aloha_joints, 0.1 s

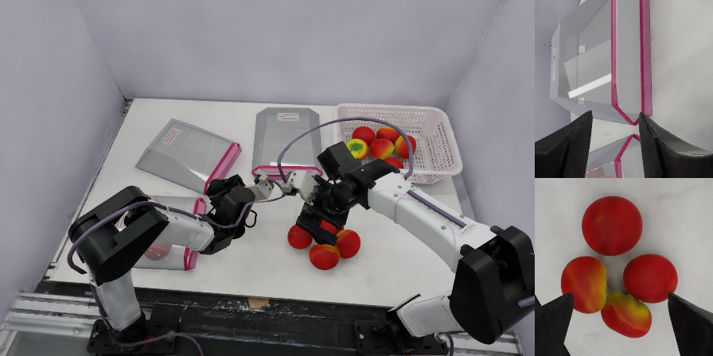R joints 29 81 61 -50 -15 -38, 237 -142 114, 14 39 -91, 94 -35 0, 87. L joints -45 106 42 36 -50 41, 373 130 76, 94 13 -32, -22 -48 -85, 42. Camera -129 -27 838, 57 3 -82, 1 -100 -3
[-0.793, 1.852, 0.726, 0.624, -0.877, 0.721, 0.46, 0.513, 1.419, 1.060, -0.872, -0.267, -0.666, 0.96]

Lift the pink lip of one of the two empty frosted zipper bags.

[-0.768, 1.901, 0.747, 0.764, -0.766, 0.800, 0.46, 0.513, 1.419, 1.060, -0.872, -0.267, -0.666, 0.96]
